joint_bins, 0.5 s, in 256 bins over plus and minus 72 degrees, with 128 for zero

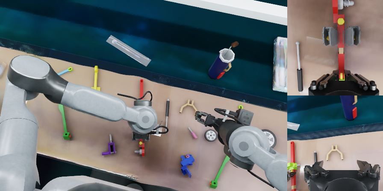R joints 60 14 -117 132 134 -13 42, 384 -211 153, 41 21 -89, 0 -97 -23, 89. L joints -8 -65 80 -107 39 16 75, 356 37 17, 21 6 -98, -23 97 1, 14. Camera 136 -28 1060, 28 7 -96, 24 -97 0

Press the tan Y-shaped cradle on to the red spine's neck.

109 164 132 112 127 135 127 255 117 144 123 106 125 143 120 0
